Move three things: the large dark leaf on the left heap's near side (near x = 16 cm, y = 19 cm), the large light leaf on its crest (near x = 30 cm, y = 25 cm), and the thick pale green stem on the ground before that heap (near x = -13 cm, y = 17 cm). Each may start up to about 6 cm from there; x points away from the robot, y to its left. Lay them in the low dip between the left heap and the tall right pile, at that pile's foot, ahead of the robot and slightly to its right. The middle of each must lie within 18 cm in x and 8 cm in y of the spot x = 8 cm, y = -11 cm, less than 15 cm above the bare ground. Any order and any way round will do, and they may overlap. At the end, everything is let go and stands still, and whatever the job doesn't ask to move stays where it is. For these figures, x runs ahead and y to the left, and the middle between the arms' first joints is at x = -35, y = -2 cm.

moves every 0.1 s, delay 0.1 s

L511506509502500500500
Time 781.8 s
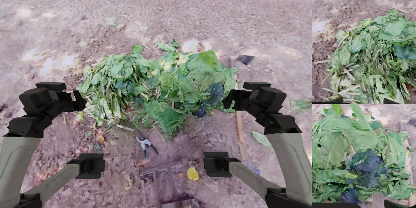C571 R602644308499568573600500502074 L397643300498566575600502501074

L521512517503500500500
L525520518501500500500
L525535516497498501500
L524543517496497502500
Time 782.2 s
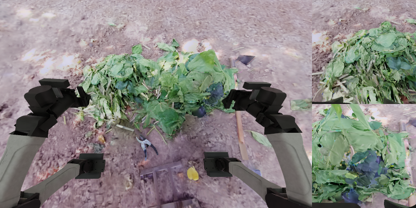C571 R602644308499568573600500502074 L404639308501558582600501498074

L522543515495496502500
L521543515496496502500
L522542516497496502500
L520542513496496503500
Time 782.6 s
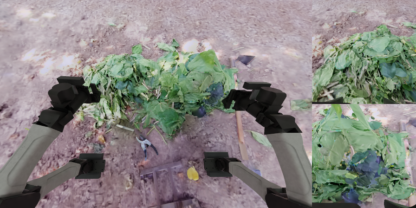C571 R602644308499568573600500502074 L415645317501553585600501498074

L521544513496496503500
L521543515497496503500
L520543514496496503500
L520544513496497503500
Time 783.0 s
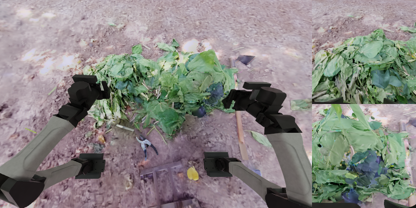C571 R602644308499568573600500502074 L424652325501550587600502498074

L520539515498497503500
L519534514498497503500
L512528508497497503500
L509521509499497502500
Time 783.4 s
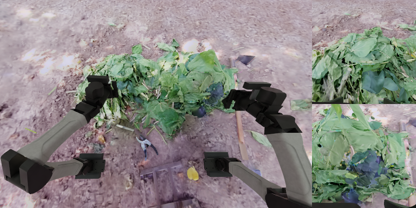C571 R602644308499568573600500502074 L431661329499551586600504498074

L509514511501497502500
L510514510
L509517508
L507516506499499502500
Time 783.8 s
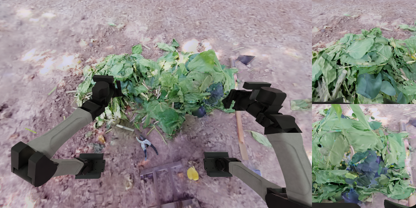C571 R602644308499568573600500502074 L434662333498548588600504500074

L506515506
L506515505
L506517505498499502500
L506516505
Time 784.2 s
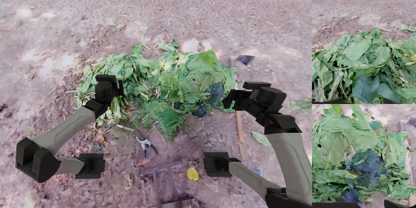C571 R602644308499568573600500502074 L436663335498547588600504500074

L504514503
L502513502
L501512501
L501512501
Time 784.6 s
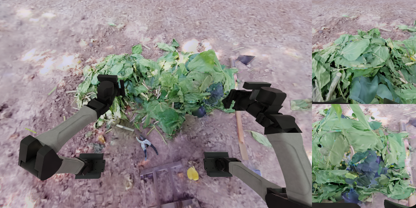C571 R602644308499568573600500502074 L437664336498546589600505500074

L501512500
L501512500
L500510500
L500506500
L500502500
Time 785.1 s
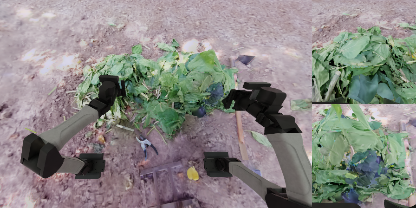C571 R602644308499568573600500502074 L438667336497548588600506500074

hold
hold
L495506508500507498500
L490511515499514497500
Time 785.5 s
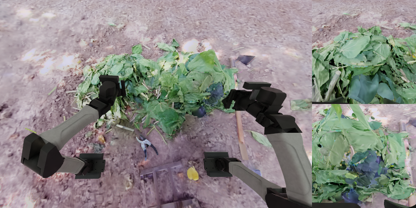C571 R602644308499568573600500502074 L438666336497547588600505501074

L491513512498514498500
L489522506496514500500
L496523502496514500500
L498523498496512500500
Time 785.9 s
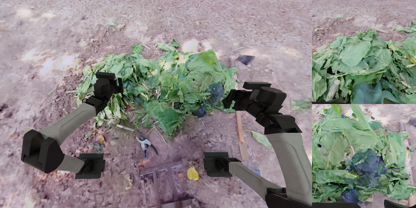C571 R602644308499568573600500502074 L435667342509545589599500490074

L496527494495509501500
L496527491496506502500
L496529489495504502500
L494526489495503503500
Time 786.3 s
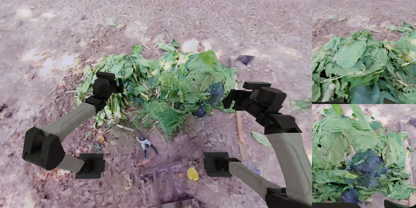C571 R602644308499568573600500502074 L435669343514544589599499485074

L494525490495503503500
L494524491496502502500
L494525490496502502500
L493527489495502502500
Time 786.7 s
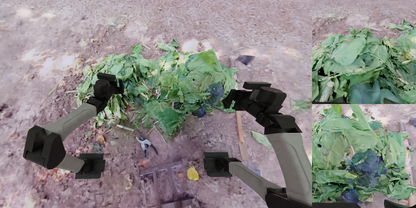C571 R602644308499568573600500502074 L436672343514544588599500484074

L493524489495502502500
L494520490496502502500
L494518491496502502500
L494517491496502502500
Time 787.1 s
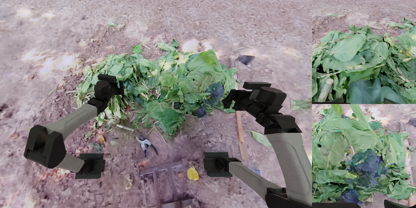C571 R602644308499568573600500502074 L435674342514545588599500484074

L494517491496502502500
L494517491496502502500
L494514493497501502500
L496507497
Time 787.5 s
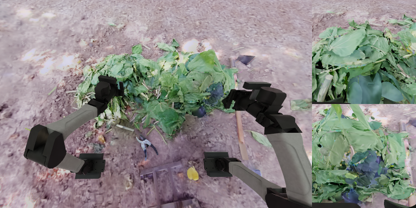C571 R602644308499568573600500502074 L435677340515547587599500483074

L498503499
hold
hold
hold
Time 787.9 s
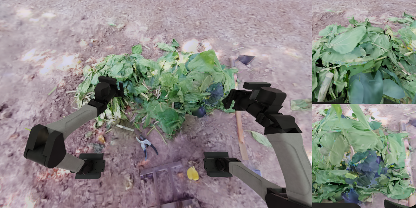C571 R602644308499568573600500502074 L434678340515548587598501483074

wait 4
L499504499
L499507498
L499507498
L499507498
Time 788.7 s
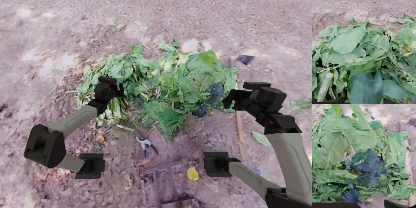C571 R602644308499568573600500502074 L434678340515547587598500483074

L499507498
L499506498
L499506498
L499506498
L499506498
L499506498
L499505498
L499505498
L500505498
L500505498
L500505498
L500505498
L500504499
L500504499
L500504499
L500504499
L500504499
L500504499
L500504499
L500504499
L500501500
L500498501
L500499506
L501500511
L501501514
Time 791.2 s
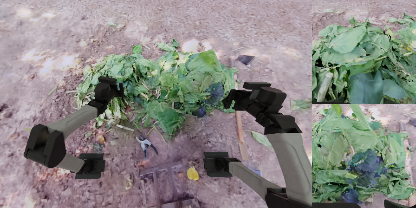C571 R602644308499568573600500502074 L435678341516547587598500482074

L500501512
L500501511
L500501512
L499502514
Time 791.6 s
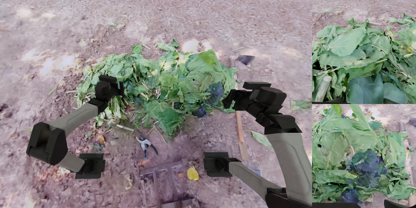C571 R602644308499568573600500502074 L435678343516547587598499482074

L499502514
L499501513
L498501511
L498500509
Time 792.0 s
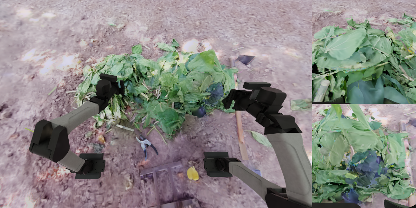C571 R602644308499568573600500502074 L435679345517547586598499482074

L498500507
L498499507
L497499507
L498499507
L498499507
L498499507
L497499507
L497499507
L498499507
L498499507
L498499507
L498499507500499501495
L498499507500499501495
L498499507500499501489
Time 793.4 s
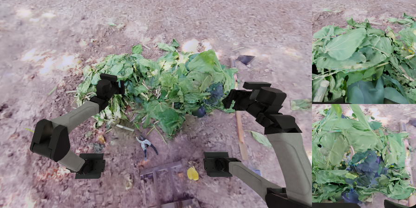C571 R602644308499568573600500502074 L435679345517548586598499481073

L497499507501499502489
L497499506501499502489
L497499506500499502489
L497499506501499502489
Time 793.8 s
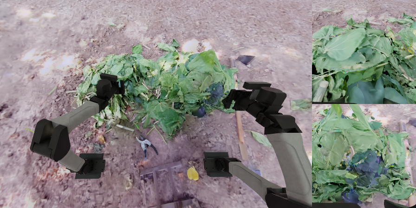C571 R602644308499568573600500502074 L436679345517548586598499481068

L497499506501499502495
L496499506501499502495
L496499506501499502495
L496499506501499502505
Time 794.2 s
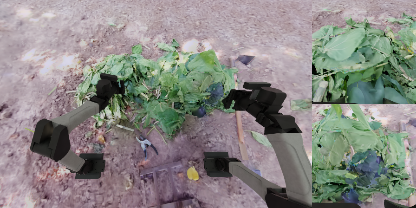C571 R602644308499568573600500502074 L436679345517548586598499481068

L496499506
L496499506
L496499506
L496499506
L496498506
L496499506
L496499506
L496499506
L496499506
L496499506
L496499506
L498485506
L500471506
L514467502
L527464498505499500500
L530463498507499499500
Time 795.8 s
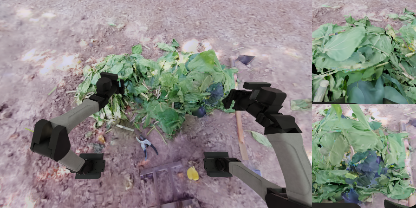C571 R602644308499568573600500502074 L435679345514552584599501483068

L543464494507501497500
L556466491507503495500
L568467487508506494500
L559468491507507492500
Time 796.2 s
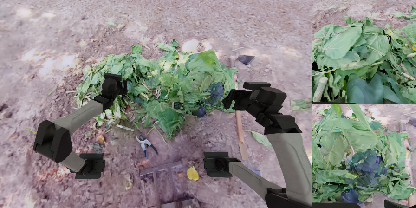C571 R602644308499568573600500502074 L443678342508552585599507487068

L556469493507506492500
L555469495507504491500
L559468495508503492500
L552468497508503491500
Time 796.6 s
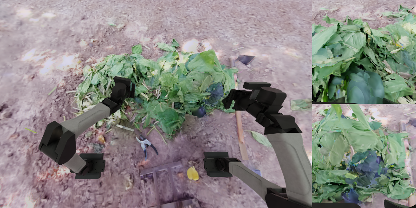C571 R602644308499568573600500502074 L453679338510552585598508484068

L554469495508504490500
L557470493507504489500
L566471489507504488500
L560471491506505488500
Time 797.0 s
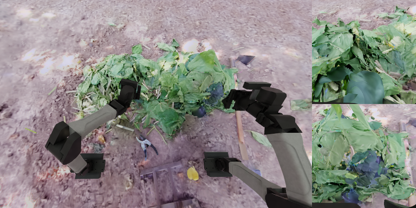C571 R602644308499568573600500502074 L461679336508549587598511485068

L560473489506505488500
L557471491507503488500
L557464494510501487500
L547460499510501487500
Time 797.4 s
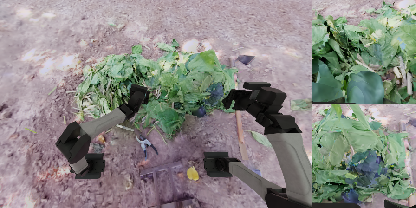C571 R602644308499568573600500502074 L475685330513552584597510479068

L546458500511500487500
L549456501512499487500
L553458499512498487500
L545457500511499487500
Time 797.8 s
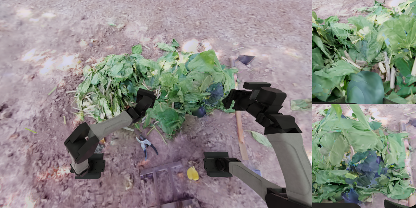C571 R602644308499568573600500502074 L485688325515551585597510477068

L547459497511499487500
L550459497512498486500
L554461497512498486500
L545459498510499487500
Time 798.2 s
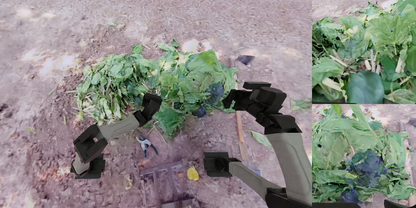C571 R602644308499568573600500502074 L497691321516548586596511476068

L544465498510499487500
L542468501510498486500
L537468504509498486500
L530473504508498487500
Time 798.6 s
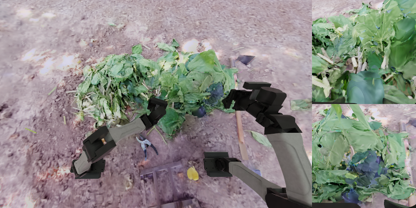C571 R602644308499568573600500502074 L503697318517546587596511475068

L529471506508499486500
L529473507507500486500
L527475506506500488500
L526476505505501488500
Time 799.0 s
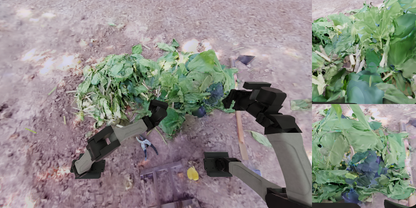C571 R602644308499568573600500502074 L504698318516543589597511478068

L526477505505501488500
L526479504504502488500
L525479504503502489500
L524482503503503490500
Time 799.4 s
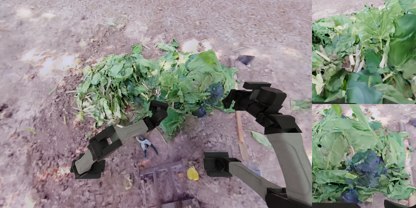C571 R602644308499568573600500502074 L505699319515541590597510479068

L524484503503503490500
L524487502503503490500
L523487501502503491500
L523486500501504491500
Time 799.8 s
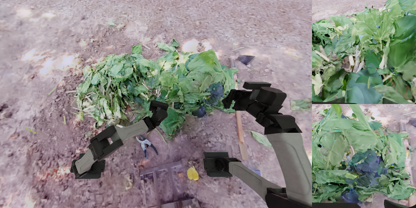C571 R602644308499568573600500502074 L506699319515539591598509480068

L523486500501504492500
L523486500501504492500
L523486500501504492500
L523486500501504492500
L523486500501504492500
L523486500501504492500
L523486500501504492500
L522486500501504492500
L523486500501504492500
L523486500501504492500
L520486501501504492500
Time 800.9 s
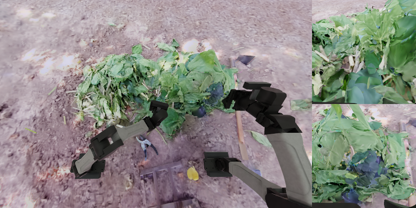C571 R602644308499568573600500502074 L506699319515539591598509481068

L520486501501504492500
L520486501501504492500
L520486501501504492500
L520486500501504492500
L520486500501504492500
L520486501501504492500
L520486501501504492500
L520486501501504492500
L520486501501504492500
L500500500500500500500
hold
L502499499
L503500498
L503500498500501499514
L503500498500501499507
L503500498500501499505
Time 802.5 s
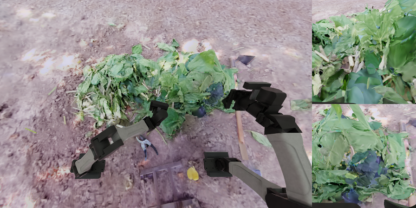C571 R602644308499568573600500502074 L506700319514539591598508481074

L503500498
L503499498
L502499499
L502499499
